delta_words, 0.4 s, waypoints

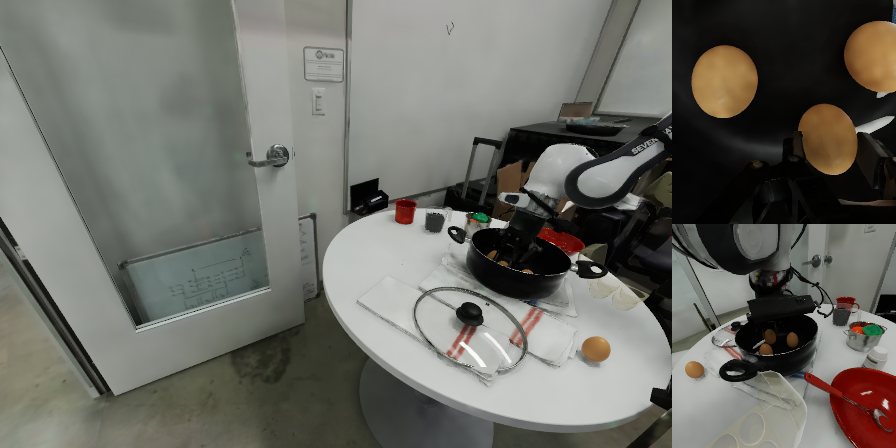R 475 451 613, -26 95 -15, 22 -10 -97, 39. Camera 516, 0 46 89, 100 -1 0

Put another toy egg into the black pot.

R left 3 down 14 away 8 tipaway 1 close 39
